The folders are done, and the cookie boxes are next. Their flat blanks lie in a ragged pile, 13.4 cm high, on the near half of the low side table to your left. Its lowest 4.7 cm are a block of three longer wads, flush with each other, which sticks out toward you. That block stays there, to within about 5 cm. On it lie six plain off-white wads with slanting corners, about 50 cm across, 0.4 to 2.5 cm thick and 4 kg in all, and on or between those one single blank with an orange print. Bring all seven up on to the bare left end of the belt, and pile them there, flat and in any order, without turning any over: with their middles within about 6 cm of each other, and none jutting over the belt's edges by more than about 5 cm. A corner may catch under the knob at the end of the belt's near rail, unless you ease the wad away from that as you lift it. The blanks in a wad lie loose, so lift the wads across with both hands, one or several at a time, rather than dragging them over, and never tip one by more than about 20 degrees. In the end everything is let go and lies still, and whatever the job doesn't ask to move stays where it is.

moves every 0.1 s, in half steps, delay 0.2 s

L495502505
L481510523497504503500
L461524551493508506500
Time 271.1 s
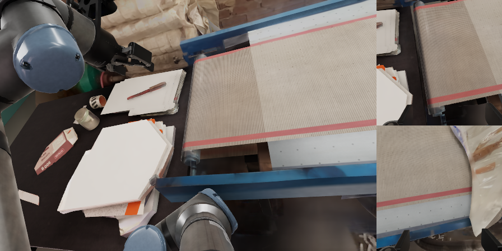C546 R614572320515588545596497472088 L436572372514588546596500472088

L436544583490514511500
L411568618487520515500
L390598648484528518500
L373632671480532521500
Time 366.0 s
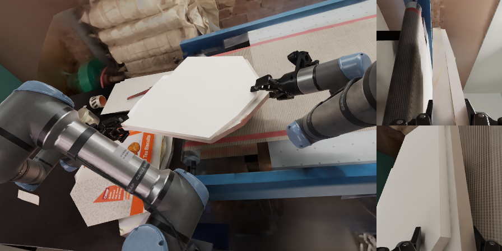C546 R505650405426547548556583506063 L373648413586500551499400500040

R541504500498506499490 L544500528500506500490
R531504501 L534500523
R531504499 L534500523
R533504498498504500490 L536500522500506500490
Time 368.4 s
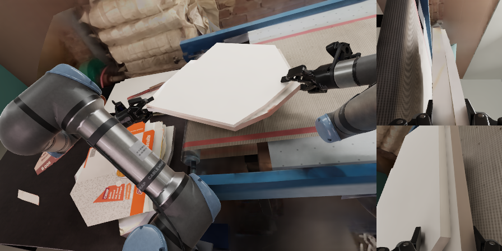C546 R531649407432547557556583499063 L401648431592500540500400500040

R537506499498506500490 L546502528500506500490
R537504499 L543502527500506500490
R537504499 L543502527500506500490
R537504499498506500490 L543502527500506500490
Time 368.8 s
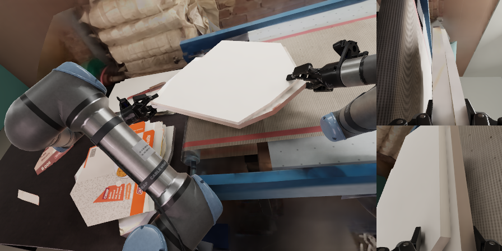C546 R536649407434547558556583498063 L406648434592500538500400500040

R537504499 L545502526500506500490
R537504499 L545502526500506500490
R537504499500506498490 L546502528500506500490
R537504499 L546502528500506500490
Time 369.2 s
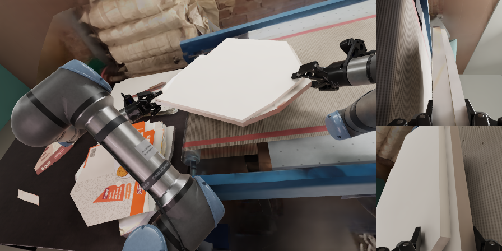C546 R540649407435547560556583496063 L411648437593500536500400500040

R537504499500506498490 L546504528500506500490
R535506500 L543504527
R535508500498506500490 L543504527500506500490
R535510500 L543506527
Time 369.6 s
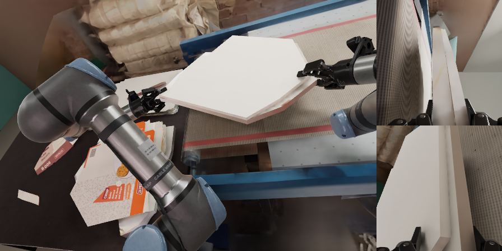C546 R545649407436547561556583495063 L416648440594500534500400500040

R535512500 L545508526500506500490
R535512500498504500490 L545508526500506500490
R535514500498504500490 L545510526500506500490
R535514500500506500490 L545510526500506500490
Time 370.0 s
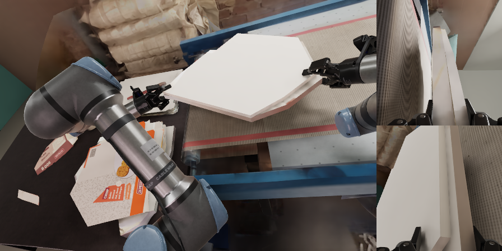C546 R549649408438547563556583494063 L421648443595500532500400500040

R535514502 L545510526500506500490
R535514502 L545510526500506500490
R533522500498504499490 L541518525
R529528499498504499490 L538524522
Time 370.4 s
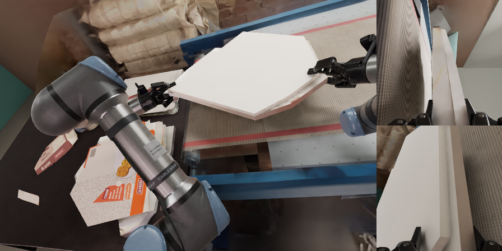C546 R553650408439547564556583493063 L426649446595500530500400500040

R527534500 L536530520500504500490
R525540500498504500490 L534534521
R525542500 L534536521500506500490
R525544500500504500490 L533538519
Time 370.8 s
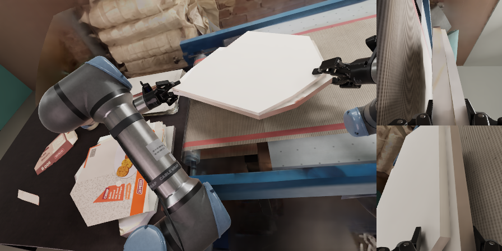C546 R557652408440547565556583492062 L430652449596500528500400500040

R523546501 L531540517
R521546501 L528542516
R518544500 L526542512
R512536499498502500514 L519532510500504500514
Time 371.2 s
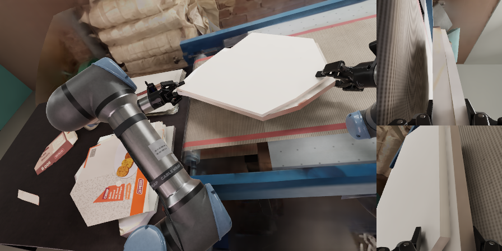C546 R560657408441547566555583491062 L434656451596500527500400500040

R508526498498502500511 L514522507500502500510
R504518499498502500511 L507514504500502500510
R501512498498500500511 L505508503500502500510
R501510498498500499510 L504506501500502500507
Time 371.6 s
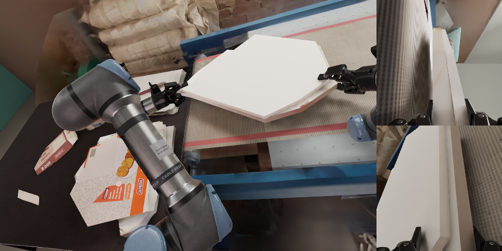C546 R561660409441547566555583490063 L436659452597500526500400501041

R501508498 L502504501
R501508498 L502504501
R502506500
R502504500
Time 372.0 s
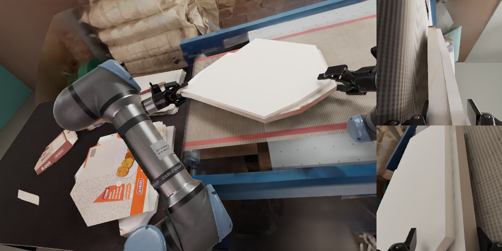C546 R561661409442547566555583490073 L437660453597500525500400501050

hold
hold
hold
hold
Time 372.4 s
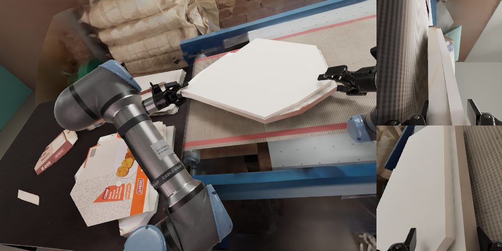C546 R562662409442548566556582490074 L437661453597500525500400501050

R496500501 L504488501500500502516
R494500501 L509478502499500506516
R492500502 L511472502499500506516
R499498494 L517474504496500517528
R505498486 L520482505492498529514
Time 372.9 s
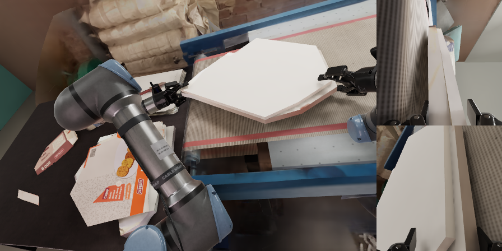C546 R562662409442548566556582489074 L437660453597501525500400501056

R513498478 L524494506489498542515
R520496473 L526504506486498551515
R525494469 L520512505485498559500
R529494466 L518520506484498563500
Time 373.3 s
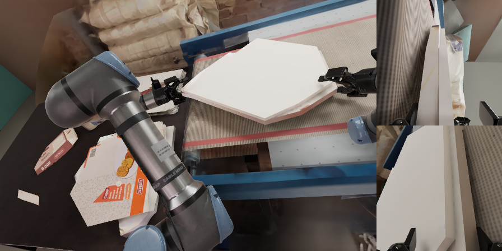C546 R562663407442548566556582489074 L440658453596511524510401503077

R523494474 L512516505488498552500
R523488474 L505518505488496552500
R523482474 L501520504489496550500
R520482479 L499516502491498541500
